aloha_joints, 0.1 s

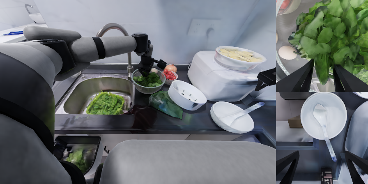R joints -59 131 -50 -132 15 -8 -74, 286 -405 190, 0 0 -100, 100 1 0, 89. L joints -74 28 -65 -93 -7 33 -77, 550 16 96, 8 -8 -99, -93 35 -10, 36. Torso joints 519. Base. Camera 66 62 436, 70 1 -72, 1 -100 0
[-1.291, 0.483, -1.131, -1.624, -0.117, 0.582, -1.350, 0.40, -1.031, 2.283, -0.880, -2.309, 0.269, -0.134, -1.298, 0.99, 0.519, 0.000, 0.000, 0.000]

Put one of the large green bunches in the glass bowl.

[-1.291, 0.483, -1.131, -1.620, -0.117, 0.571, -1.350, 0.57, -1.031, 2.283, -0.880, -2.309, 0.269, -0.134, -1.298, 0.99, 0.519, 0.000, 0.000, 0.000]
